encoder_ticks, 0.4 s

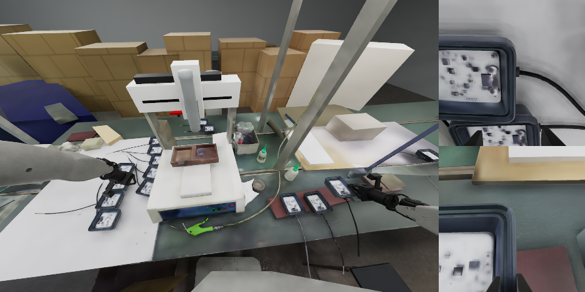R joints -24 -94 72 88 -91 8 13, 464 -663 156, 77 12 -63, 10 -99 -6, 10. L joints -58 127 -3 -85 -69 -20 -15, 500 586 138, 15 -6 -99, 24 97 -2, 38. Torso joints -209. Base. Camera 157 60 810, 69 1 -73, 0 -100 -1
1778,980,2863,3045,1010,2144,2193,10,1384,3497,2012,1084,1263,1821,1874,38,-209,0,0,2048

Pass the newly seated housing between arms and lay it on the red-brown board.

1784,1020,2867,2984,1017,2153,2220,0,1384,3499,2015,1084,1263,1821,1875,40,-209,0,0,2049
